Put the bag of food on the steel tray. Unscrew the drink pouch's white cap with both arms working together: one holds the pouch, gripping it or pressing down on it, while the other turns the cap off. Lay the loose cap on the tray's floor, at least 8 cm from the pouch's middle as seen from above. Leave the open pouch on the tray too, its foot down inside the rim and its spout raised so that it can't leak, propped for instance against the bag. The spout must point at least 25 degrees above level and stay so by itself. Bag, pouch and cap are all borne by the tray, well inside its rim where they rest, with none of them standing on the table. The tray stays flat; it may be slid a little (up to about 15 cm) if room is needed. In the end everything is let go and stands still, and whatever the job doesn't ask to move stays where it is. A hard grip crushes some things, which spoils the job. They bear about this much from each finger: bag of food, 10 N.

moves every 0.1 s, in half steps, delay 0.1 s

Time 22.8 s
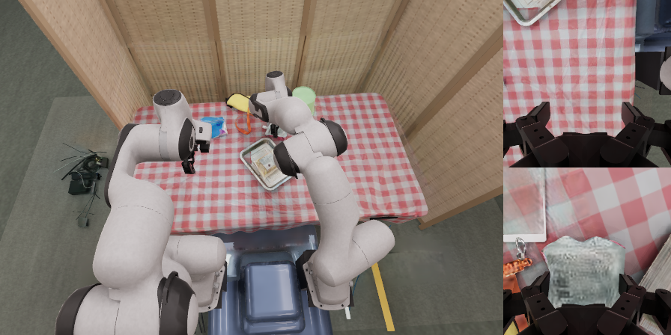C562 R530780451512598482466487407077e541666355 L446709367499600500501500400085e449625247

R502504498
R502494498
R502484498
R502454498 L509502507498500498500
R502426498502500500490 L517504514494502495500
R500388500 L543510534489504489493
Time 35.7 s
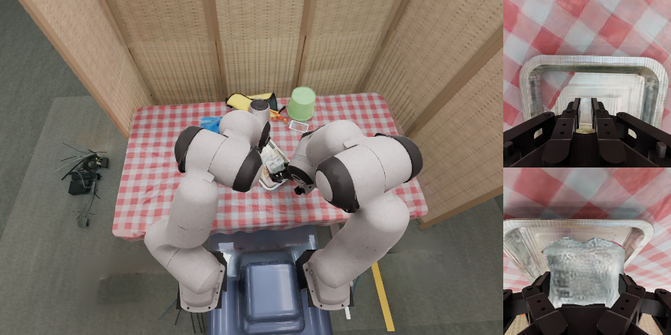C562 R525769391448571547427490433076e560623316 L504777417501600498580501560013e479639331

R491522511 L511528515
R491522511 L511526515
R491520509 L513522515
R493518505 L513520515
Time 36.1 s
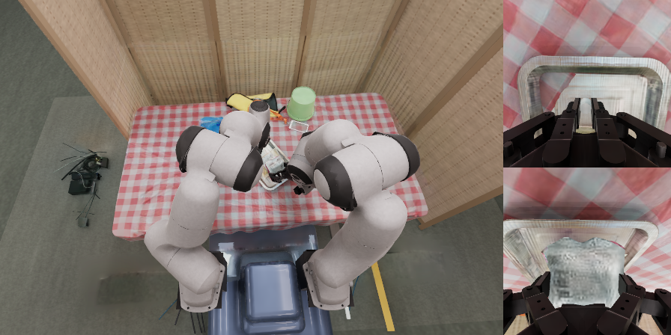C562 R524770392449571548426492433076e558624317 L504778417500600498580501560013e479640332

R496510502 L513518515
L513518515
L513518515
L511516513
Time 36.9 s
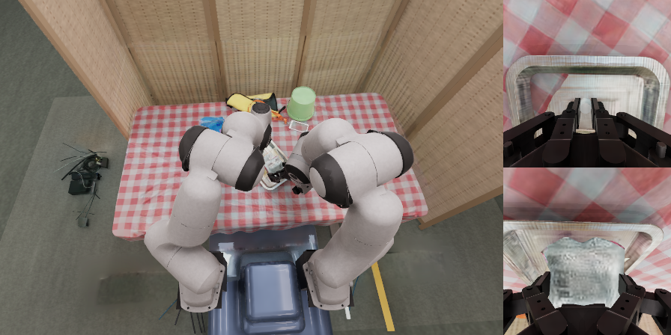C562 R523771393449572548427493432076e557625319 L506780418501600500581499559013e480641333

hold
hold
hold
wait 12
R502500498500500500514 L498502500500500500525
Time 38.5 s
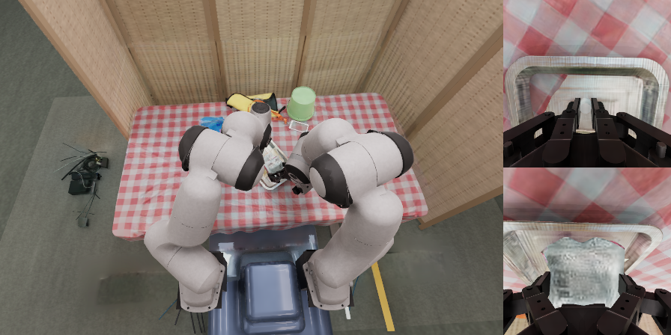C562 R523771393449572548427493432076e557625319 L506780419501600500581499559013e480642333

R502500498500500500509 L498502500500500500525
R502500498500500500509 L498502500500500500524
L500498500500500500515
R497494510 L502494498500500500506
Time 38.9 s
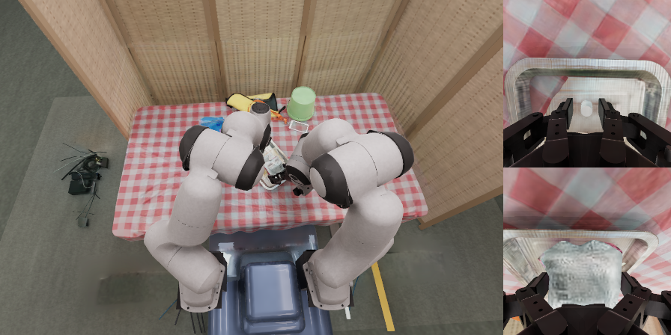C562 R524772391449573547427492432085e557625319 L505781419501600500580500560038e480642334

R495492514 L504494498
R495492514 L502494496
R495492514 L502494496
R497494512 L502494496
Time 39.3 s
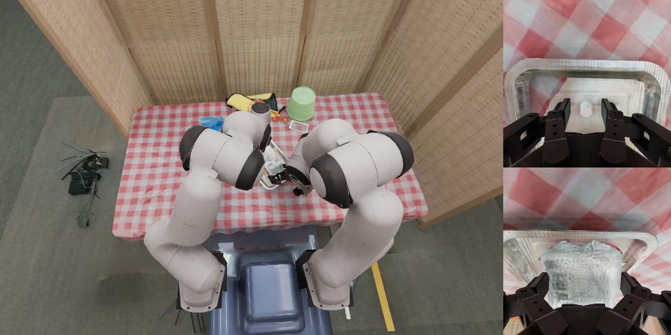C562 R524772392449572547427492432085e557625319 L505781419501600500580499560038e480642334

R497496508 L502494496
L500494496
L500494496
R502492496 L497486490
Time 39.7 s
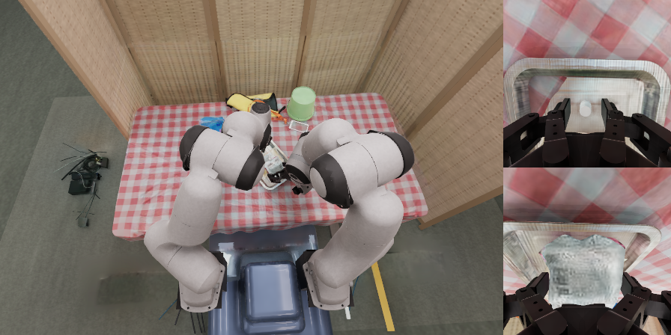C562 R524771393449572548427493432085e558624318 L506781419501600500580499559038e480642333

R505482490 L495476486
R505460490 L493454485
R505440490 L491436483
R508414483 L485410485
R508392475 L479392488
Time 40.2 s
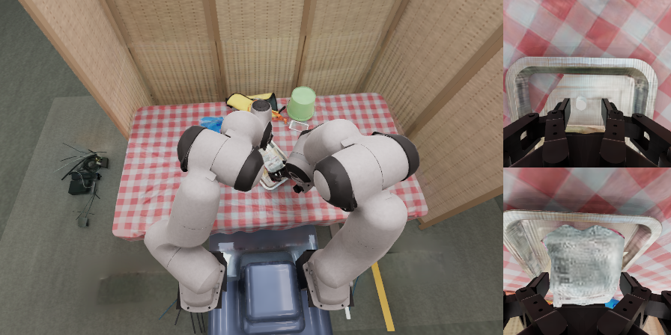C562 R524766394450572548427495432085e561622313 L507774420502600501581497559038e478639331

R518378455 L468378499
R528370438 L457374508
R542380413 L448386525497498506500
R554394396497500506500 L440400541497498506500
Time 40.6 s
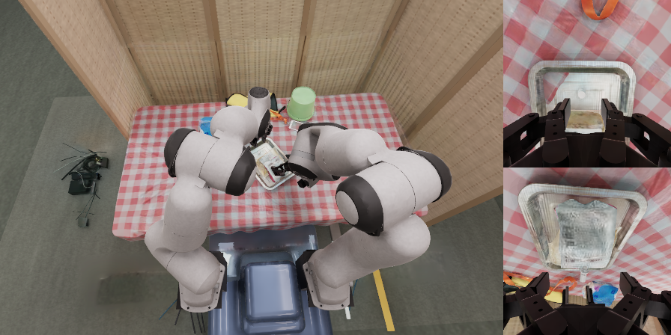C562 R528749391451573548427495432085e571618297 L504757422503600501581496559038e474633326

R538428409497500506500 L451438532497500506500
R520458430497500508500 L462470519495500508500
R504482452497500508500 L476494504495502508500
R499500470495500506500 L482504496495502508500
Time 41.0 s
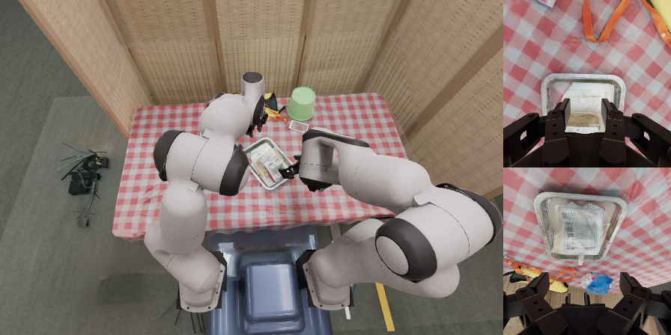C562 R533739382449571549427495432085e582617281 L500748427504600502580496560038e471631324

R498508480494500501500 L484504497497504508500
R497508484494500501500 L484504497497504508500
R497506488 L488504499497502506500
R501502492 L492502501
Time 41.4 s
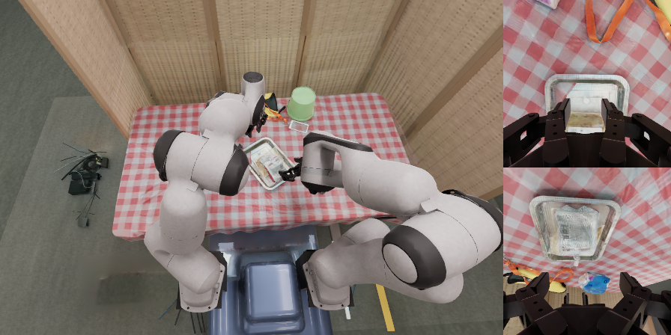C562 R533740380449572547427493432085e584618278 L499749426501600500581499559038e471631324

L494502503
L496500504
L498500504
hold
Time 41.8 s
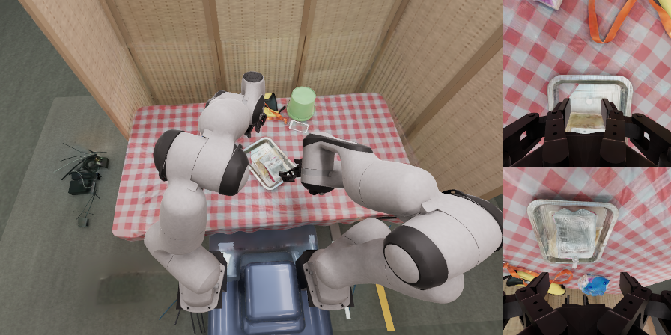C562 R533740379449572547427492432085e585618278 L498749426501600500581500559038e471631324

hold
hold
hold
hold
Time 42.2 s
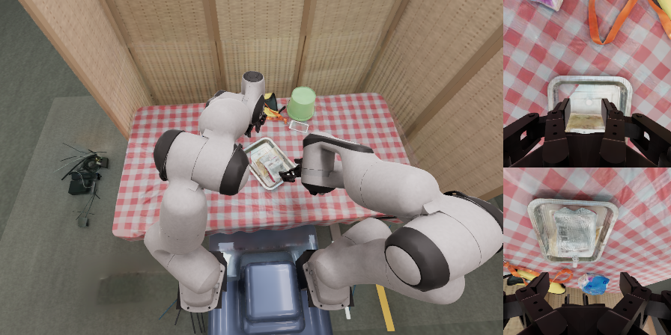C562 R533740379449572547427493432085e585618278 L498749426500600500581500559038e471631324

hold
hold
hold
hold
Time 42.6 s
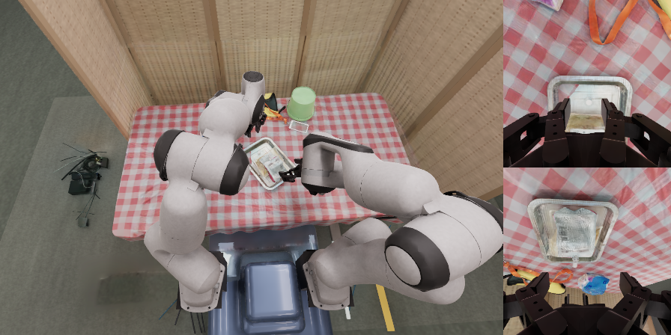C562 R533740379449572547427493432085e585618278 L498749426500600500581500559038e471631324

hold
hold
hold
hold
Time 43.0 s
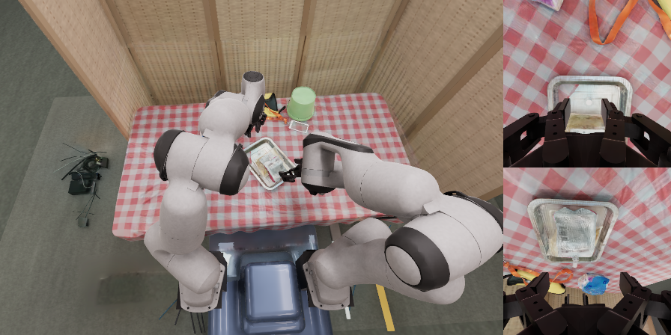C562 R533740379449572547427493432085e585618278 L498749426500600500581500559038e471631324

hold
hold
hold
hold
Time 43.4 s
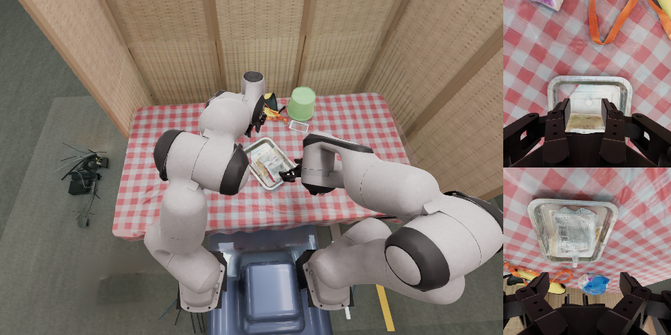C562 R533740379449572547427493432085e585618278 L498749426500600500581500559038e471631324

done
